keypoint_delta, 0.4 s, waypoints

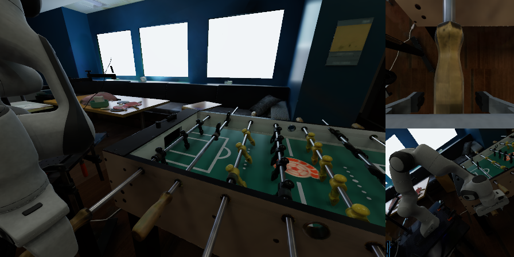R -296 339 196, 0 100 0, 91 0 -41, 78. Camera 407, 0 36 93, 100 0 0

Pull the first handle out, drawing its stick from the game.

R500451501501500500501500500
